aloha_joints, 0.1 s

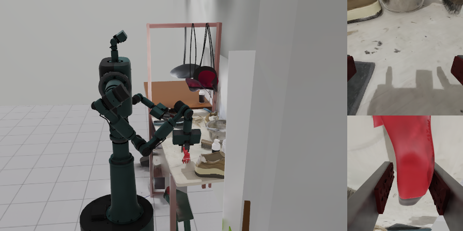R joints 124 -109 76 93 15 -121 -58, 371 -200 63, 1 37 -93, -100 3 0, 28. L joints -52 -89 140 -143 35 53 -4, 348 218 93, 77 -39 -51, -46 -89 -1, 86. Camera 79 -1766 855, 13 93 -34, 99 -14 0
[-0.903, -1.549, 2.444, -2.501, 0.604, 0.929, -0.075, 1.00, 2.165, -1.899, 1.323, 1.625, 0.261, -2.112, -1.006, 0.32]

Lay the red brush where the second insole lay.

[-1.153, -1.528, 2.461, -2.395, 0.419, 1.057, -0.068, 1.00, 2.114, -1.860, 1.342, 1.662, 0.270, -2.100, -1.047, 0.00]
